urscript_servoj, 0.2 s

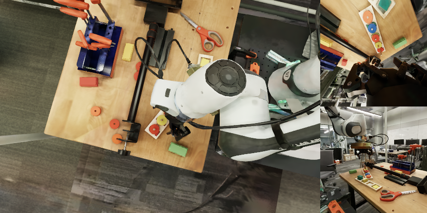R joints 7 -7 26 -151 26 164 -34, 430 265 127, 25 24 -94, -69 72 0, 81. Camera 428 293 812, 3 -9 -100, -96 -27 0
servoj([0.1279, -0.1266, 0.4553, -2.6389, 0.4477, 2.8567, -0.5956])
rq_move(0)

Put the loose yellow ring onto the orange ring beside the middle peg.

servoj([0.1326, -0.1477, 0.4505, -2.6635, 0.4679, 2.8601, -0.6020])
